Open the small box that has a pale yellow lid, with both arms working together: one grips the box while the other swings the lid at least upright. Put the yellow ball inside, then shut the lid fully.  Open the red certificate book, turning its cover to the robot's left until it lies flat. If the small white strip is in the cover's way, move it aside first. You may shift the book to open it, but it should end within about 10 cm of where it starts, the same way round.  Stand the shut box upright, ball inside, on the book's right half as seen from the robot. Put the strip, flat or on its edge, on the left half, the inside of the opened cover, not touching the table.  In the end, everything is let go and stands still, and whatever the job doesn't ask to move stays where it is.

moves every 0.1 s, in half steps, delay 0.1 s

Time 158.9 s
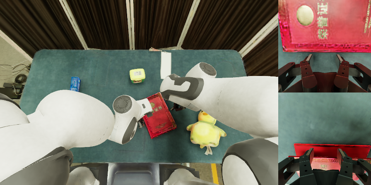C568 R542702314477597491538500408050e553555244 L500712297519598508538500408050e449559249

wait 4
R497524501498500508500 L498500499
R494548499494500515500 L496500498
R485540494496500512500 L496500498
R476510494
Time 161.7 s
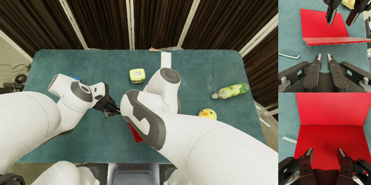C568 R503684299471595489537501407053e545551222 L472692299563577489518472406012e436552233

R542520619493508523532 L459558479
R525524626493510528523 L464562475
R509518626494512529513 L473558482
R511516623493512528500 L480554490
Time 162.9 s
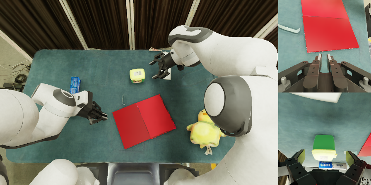C568 R517696363430570490515500401085e561577275 L454697294562577489518472406012e430552235

R495494497 L501504498
R498494499
R501494498
R500494500
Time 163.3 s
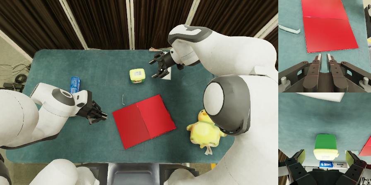C568 R516695363429570490515500401085e561578276 L454697294563577489518472406012e431552234

R499496497
hold
hold
hold
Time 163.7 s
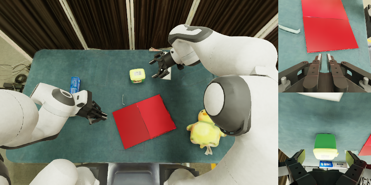C568 R516695363429570490515500401085e561577275 L454697294563577489518472406012e431552234

hold
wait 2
R485524499
R471550499
R453570496
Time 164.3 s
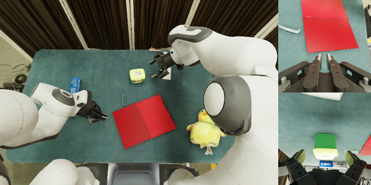C568 R515697363429570490515501401085e561578276 L454697294563577489518472406012e430552234

R447568498
R451548499
R459540501
R479524501500500500460
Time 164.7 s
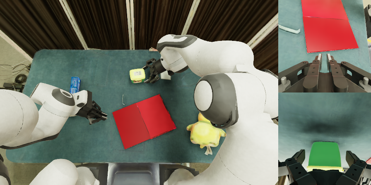C568 R503710361429570490515501401085e558584281 L454697294563577489518472406012e430552234

R494510504500500500460
R503498504500500500460
R501498503500500500460
R500500500500500500460
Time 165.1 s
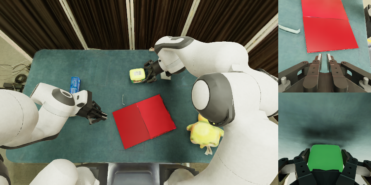C568 R503711361429570490515501401064e557586282 L454697294563577489518472406012e430552234

R500500500500500500460
R500500500500500500460
R501470498 L505500512496488507522
R502440496 L510500523493474514522
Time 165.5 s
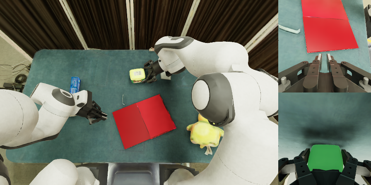C568 R503710361429570490515501401064e558583280 L454697295562578490521470407016e432552234

R525438448 L523500539491460522518
R545460399 L527498543488452528510
R561494365 L526500545487450529500
R558498375 L524500546487450529500
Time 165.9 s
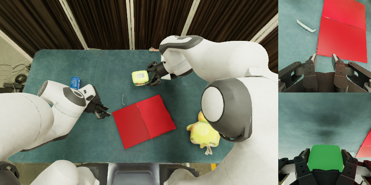C568 R511701345429569489515500401064e559572270 L459697303548587501555470422034e437552232

R552496381 L519502541489456526500
R553498376 L517502536488462523500
R555498375 L514502530491466518500
R556498378 L510502528492470516500
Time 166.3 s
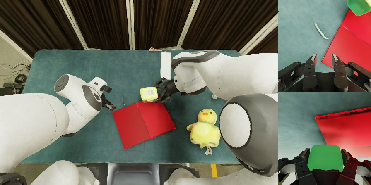C568 R522701320429570490515500401064e560563258 L463697312532594506580476445034e437552233

R539518416 L510502521492474516500
R522538453 L510502521493476514500
R503546490 L507500522493476514500
R501540498 L506502519493478514500
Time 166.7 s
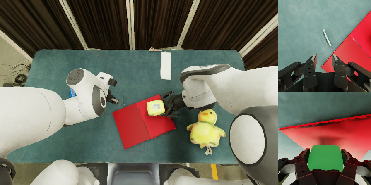C568 R527706307429570490515501401064e561560253 L465697316523597506590481460034e432553238

R500518504 L509502522493476514500
R498506504 L510500523493474514500
R499502502500500500521 L510502525491472518500
R499502502500500500521 L510500528490470520500
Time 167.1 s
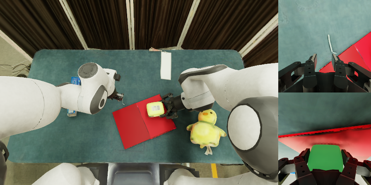C568 R527709307429569490515501401064e563562257 L467697320512599504597489479034e428554243

R501502503500500500521 L510500528491472518500
R499502502500500500514 L510500525493476514500
L503500513497488510500
hold
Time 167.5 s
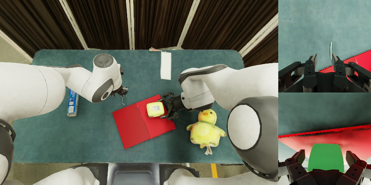C568 R527709307429569490515501401085e563562257 L469697325501600500600499497034e427557249

L497498496
L494498499
L496498498
hold
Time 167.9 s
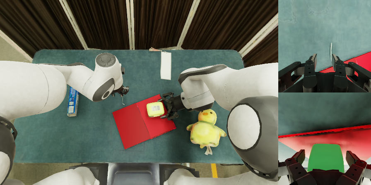C568 R527709307429569490515501401085e563562257 L469697325500600500600500498034e427557250

hold
hold
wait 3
R521480502 L518520500
R544458507 L536540500
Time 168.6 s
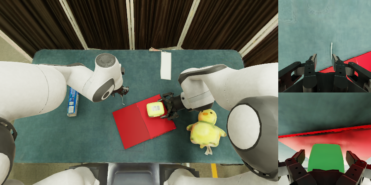C568 R528709308429570490515501401085e562561255 L469698325500600500600500498034e427558252

R579426513499500493500 L537562503
R597412516501500485500 L520568506
R603412524503500472500 L498550508
R602418525502500465500 L500532504
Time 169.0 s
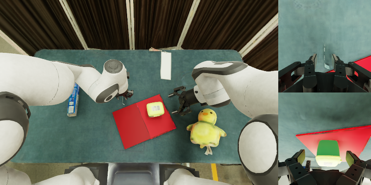C568 R544696312435575492514502401085e562556245 L474708325500600499600500498034e426563260

R598426528501498462500 L502512505502500501466
R596430527503498463500 L501504503500500500466
R574448518502500474500 L501504503500500500470
R554462510501500480500 L501504503500500500479
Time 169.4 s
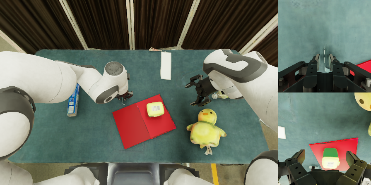C568 R563680319456589495515502401085e558552233 L474711325500600500600500498017e426564263

R522486500498500490500 L501504503500500500488
R510494498
R499500493
R500500496
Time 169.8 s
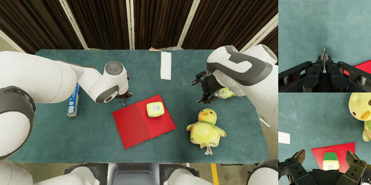C568 R568677320461592495515501401085e557551231 L474711325500600500600500498002e426564263

R500498496
R502498496
R502498496
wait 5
L500474500
L501444498
L514432451
